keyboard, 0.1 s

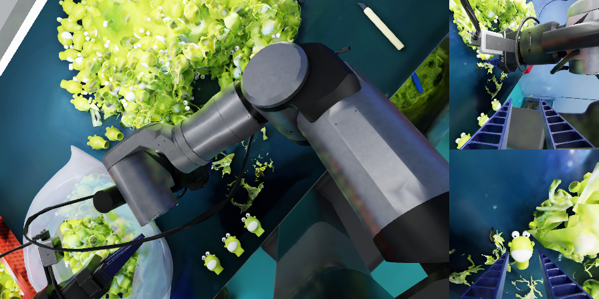R -188 739 -67, 5 100 3, -36 -1 93, 46. L -266 546 -213, 65 38 66, 39 -91 14, 41. Camera 763, -19 98 -8, 98 19 0

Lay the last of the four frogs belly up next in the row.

R> f1 x30 L> x1
